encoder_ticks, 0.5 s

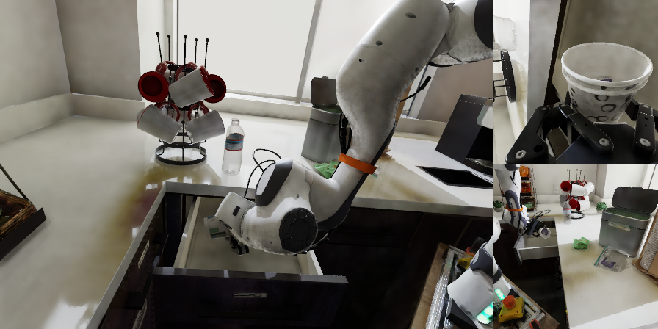R joints 25 36 14 -119 -104 127 53, 563 291 -67, 76 -28 -59, -56 16 -81, 75. Camera 172 682 369, 60 -69 -41, -71 -69 12
2337,2455,2209,689,863,3497,2657,75

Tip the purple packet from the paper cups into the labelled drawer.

2334,2498,2204,714,820,3491,2820,74
